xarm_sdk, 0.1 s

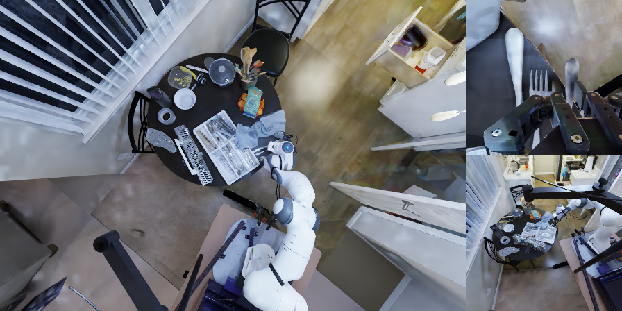R 624 128 18, 1 0 -100, -61 -80 0, 23. Camera 390 368 1441, 5 2 -100, 44 -90 0
arm.set_servo_cartesian([624.3, 127.6, 18.1, -180.0, -0.4, -37.3])
arm.set_gripper_position(222)

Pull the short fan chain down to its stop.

arm.set_servo_cartesian([621.7, 127.6, 62.4, -180.1, 0.1, -38.2])
